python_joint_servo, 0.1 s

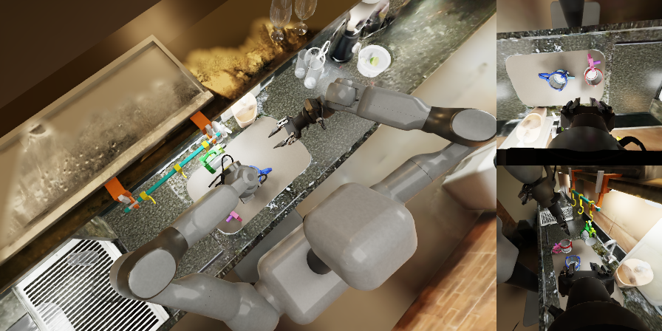R joints 121 26 -157 117 77 -15 -51, 389 -188 266, 20 67 -72, 96 -28 1, 49. L joints -74 -69 93 -121 -10 -1 63, 383 55 211, 28 7 -96, -3 100 6, 32. Camera 132 133 1272, 23 -18 -96, -62 -79 0
right.servo_j([2.108, 0.458, -2.741, 2.035, 1.345, -0.267, -0.882])
right.gripper.move(0.049)
left.servo_j([-1.290, -1.203, 1.630, -2.114, -0.182, -0.026, 1.105])
left.gripper.move(0.032)

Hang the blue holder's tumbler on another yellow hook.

right.servo_j([2.111, 0.455, -2.745, 2.034, 1.348, -0.260, -0.882])
left.servo_j([-1.254, -1.237, 1.625, -2.072, -0.207, -0.031, 1.102])
left.gripper.move(0.033)
